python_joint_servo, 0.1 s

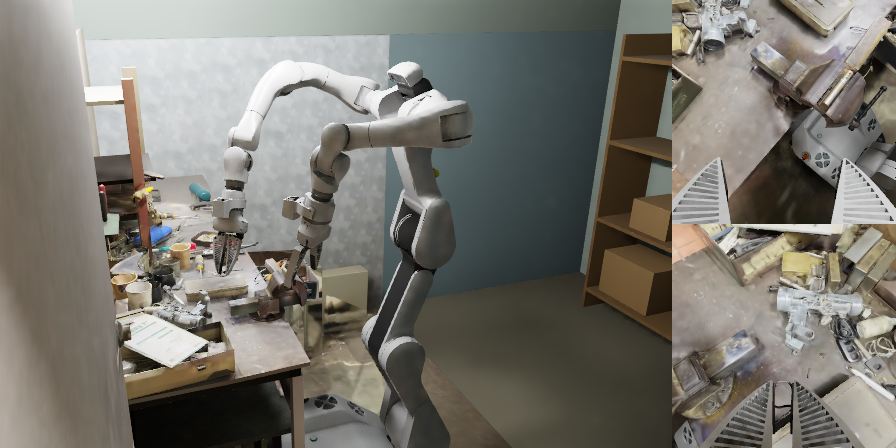R joints 45 -6 -147 -82 125 -21 8, 466 46 115, 26 36 -90, 81 -58 0, 18. L joints -64 80 140 -126 -75 64 -17, 296 277 171, 17 -20 -97, -77 -64 -1, 119. Base. Camera 737 1709 863, -33 -88 -34, -94 35 0
right.servo_j([0.779, -0.107, -2.567, -1.426, 2.179, -0.369, 0.137])
right.gripper.move(0.018)
left.servo_j([-1.110, 1.401, 2.447, -2.206, -1.301, 1.121, -0.291])
left.gripper.move(0.119)
base.move(0.000, 0.000, 0.000)

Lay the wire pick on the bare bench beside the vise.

right.servo_j([0.788, -0.087, -2.541, -1.428, 2.218, -0.380, 0.099])
right.gripper.move(0.013)
